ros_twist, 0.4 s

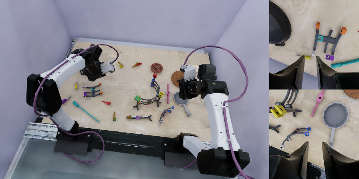R 241 -272 196, 45 25 -85, 43 -90 -4, 27. L 332 248 122, 23 -4 -97, -89 -41 -19, 24. Camera -118 -37 864, 47 3 -88, 10 -99 2

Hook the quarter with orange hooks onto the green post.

right_twist: {linear: {x: 0.002, y: 0.000, z: 0.012}, angular: {x: -0.03, y: -0.02, z: 0.02}}
right_gripper: {position: 0.028}
left_twist: {linear: {x: 0.007, y: 0.070, z: -0.074}, angular: {x: 0.05, y: 0.18, z: 0.06}}
left_gripper: {position: 0.024}
